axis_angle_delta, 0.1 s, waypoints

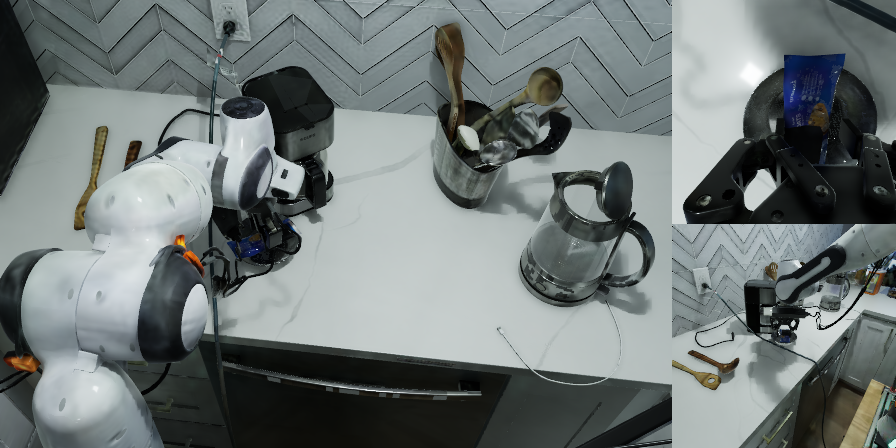R 568 -11 37, 0 0 -100, 77 64 0, 58. Camera -186 -279 1090, 61 10 -79, 16 -99 0

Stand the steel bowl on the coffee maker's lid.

position: -0.2 -0.1 0.2; rotation: 0.30 0.30 0.91 0.5; gripper: 5.8
